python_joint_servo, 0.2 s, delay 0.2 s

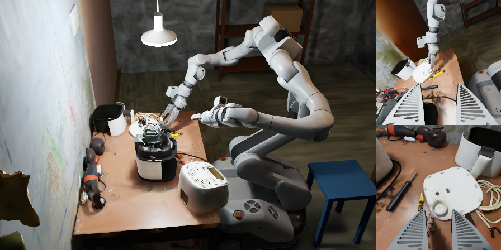R joints -40 -50 -21 -123 90 -64 -46, 510 -166 71, 53 19 -83, 34 -94 0, 59. L joints 101 67 -44 -132 -27 0 -58, 353 137 265, 27 -77 -58, -91 1 -42, 83. Camera 583 1626 1269, -9 -82 -56, -99 11 0
right.servo_j([-0.695, -0.868, -0.370, -2.151, 1.575, -1.118, -0.805])
right.gripper.move(0.059)
left.servo_j([1.763, 1.162, -0.774, -2.307, -0.474, 0.006, -1.013])
left.gripper.move(0.083)

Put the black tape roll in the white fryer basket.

right.servo_j([-0.614, -0.841, -0.516, -2.028, 1.416, -1.034, -0.683])
right.gripper.move(0.061)
left.gripper.move(0.085)
